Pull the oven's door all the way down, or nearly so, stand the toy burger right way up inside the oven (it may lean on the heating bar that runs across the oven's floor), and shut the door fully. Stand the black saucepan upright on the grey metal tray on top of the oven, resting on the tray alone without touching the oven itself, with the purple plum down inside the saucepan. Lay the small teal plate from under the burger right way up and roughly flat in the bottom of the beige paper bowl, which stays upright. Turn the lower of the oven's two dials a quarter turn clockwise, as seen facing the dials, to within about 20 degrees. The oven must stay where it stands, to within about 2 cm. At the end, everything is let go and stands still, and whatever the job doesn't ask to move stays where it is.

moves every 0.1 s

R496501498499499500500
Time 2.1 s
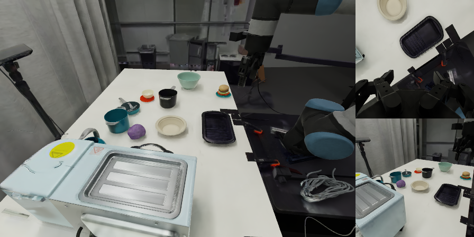C537 R563567392499600499567501574085

R485504492494496501500
R469509483488492502500
R450514473480487503500
R430520462473482505500
R413524452466478508500
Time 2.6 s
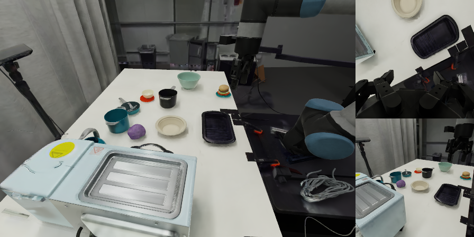C537 R552570387497599485560514579085

R399527445461476511500
R389530440457475514500
R412523453466481512500
R409525452465483514500
R408526453464485516500
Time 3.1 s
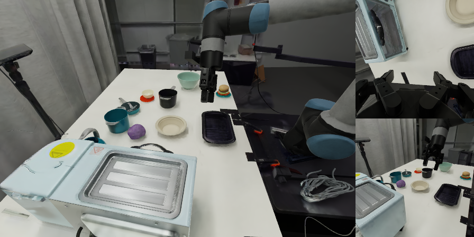C537 R523578371494585447537551577085

R402529452461486518500
R400531454460488520500
R405532459462490521500
R415530467467494520500
R431527474473496517500
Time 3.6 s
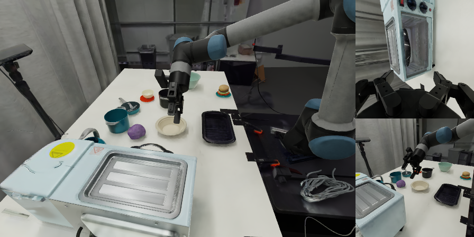C537 R495586358488556418515583554085

R449521482480498512500
R468515489487499508500
R482509493492500504500
R491506496496500502500
R496503498
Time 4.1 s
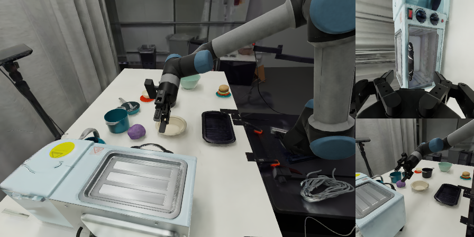C537 R485590355484543411508590542085

R498502498
R499502499
R500502499
hold
hold
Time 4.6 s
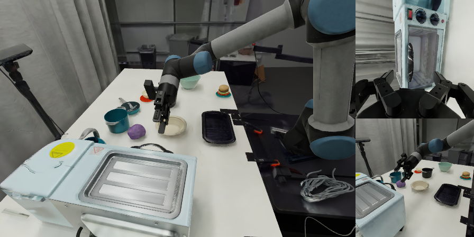C537 R484591355484542411507591542085

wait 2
R500503496508500499500
R500506492515500497500
R499508489523500496500
R499509487528500495500
R498509486530500495500
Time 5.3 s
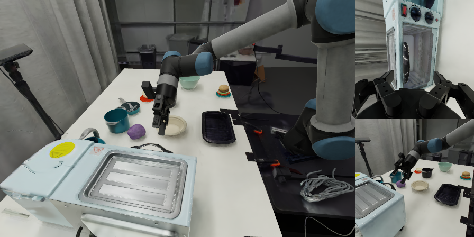C537 R484593352487557419510582556085

R497508486531500495500
R497509486532500495500
R497509486531500495500
R497510488527500496500
R497511489523501497500
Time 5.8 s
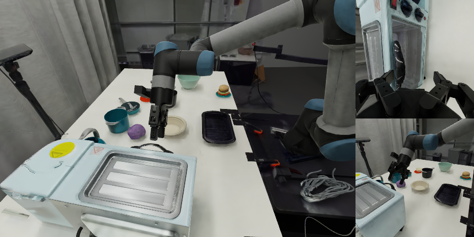C537 R484597348491580440513560579085

R497511492516501498500
R498510494511501499500
R498507497507501500500
R499504498504500500500
R499502500
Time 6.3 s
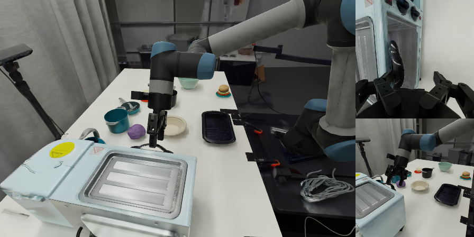C537 R483600346492586450514551585085

hold
R500502506
R502503512499500500500
R503505517
R504507521498501500500
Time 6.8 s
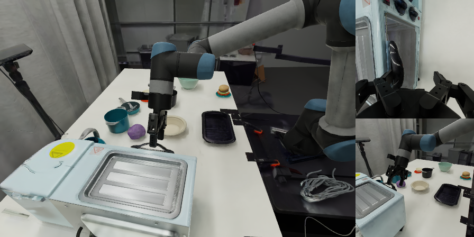C537 R483601348492586450514550585085

R505507523497501500500
R505507523
R505507523
R505508523497500501500
R505509523
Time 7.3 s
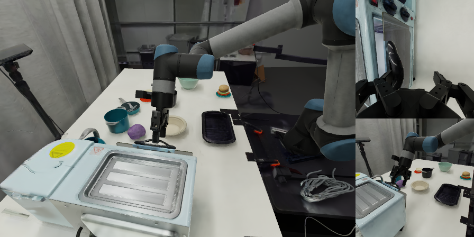C537 R485604354491585448514553584085

R505510523
R505510523497500501500
R504512522
R504513521
R504514521497501500500
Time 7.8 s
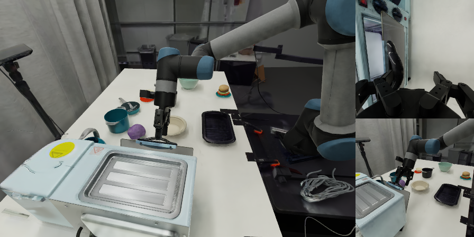C537 R486606359491584446513555583085

R504516521
R504516520
R504517519497500500500
R504518518
R504519517
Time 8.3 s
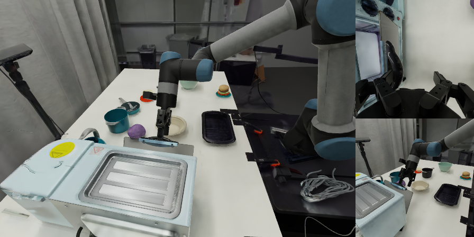C537 R486611365491582444513557581085

R504520517497500500500
R504520517
R504512516
R504504516
R503495513501501500500
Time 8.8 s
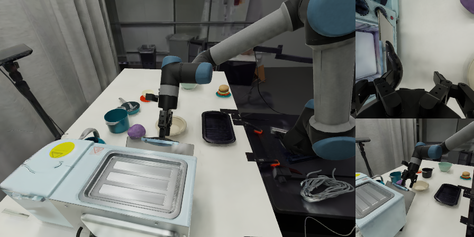C537 R487616370490581442513558580085

R502488510
R501484503503501499500
R500481497504500499500
R499479492504500499500
R498479488504500500500
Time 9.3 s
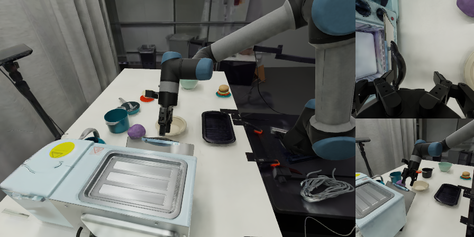C537 R488612370491583445514556582085

R497481485504500500500
R497484482505500500500
R497493482506500499500
R497500482506500499500
R497506483507501499500
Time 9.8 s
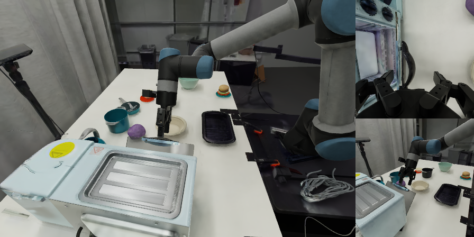C537 R487609365492586449514551585085

R497512487507501499500
R498517491507501499500
R499520498507500499500
R501522503507500499500
R502523507507500499500
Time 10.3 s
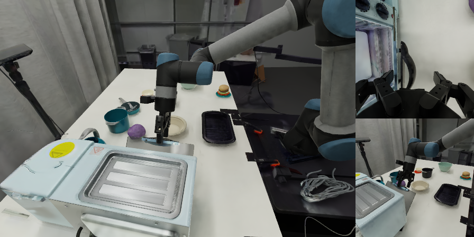C537 R486613363492589455515546588085

R503522511511500498500
R504521514514500497500
R504520516517500496500
R504520517519501496500
R504520517520501496500
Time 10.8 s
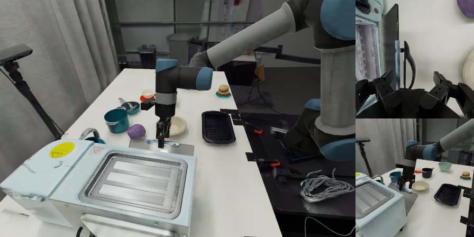C537 R487620367495595469516531594085

R503519516521501496500
R502520515522500496500
R502521513522500496500
R501519511520500497500
R501516508518500497500
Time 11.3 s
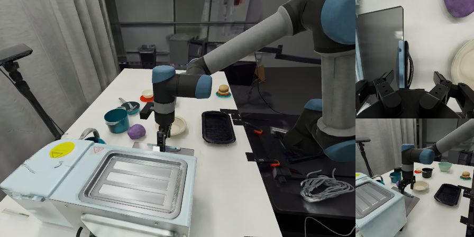C537 R488626371499600491516509598085

R501505507515505499500
R501495506514510501500
R501487506512513502500
R502482507513518504500
R503479508515521505500
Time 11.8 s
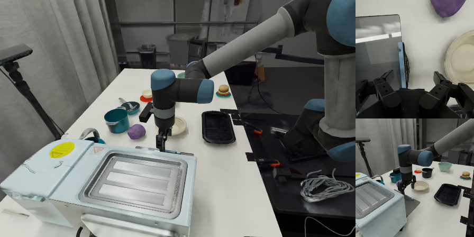C537 R488626373499600506526495596085

R504477509516524506500
R506477510517526506500
R507477510518527506500
R508477510518528507500
R507480509516524506500
